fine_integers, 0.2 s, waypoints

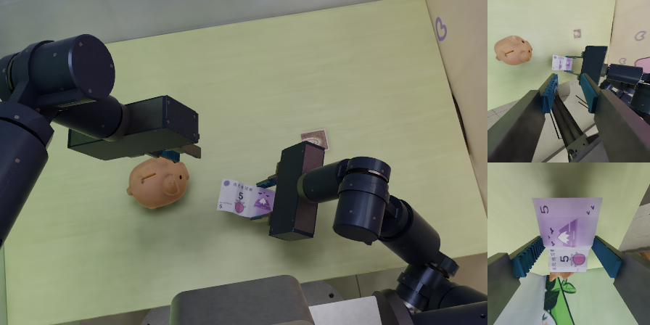R 291 -72 109, 12 48 -87, -94 33 5, 61. L 334 45 350, -7 -46 -88, -13 -87 47, 31. Camera 70 -3 1178, 27 -5 -96, -16 -99 0
29105,-7194,10939,-15573,22187,4712,6139,33432,4467,35045,26478,-1940,-462,3120

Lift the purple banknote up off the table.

29826,-5352,14115,-15192,20904,6050,5590,33414,4558,34742,26503,-1890,-469,3124
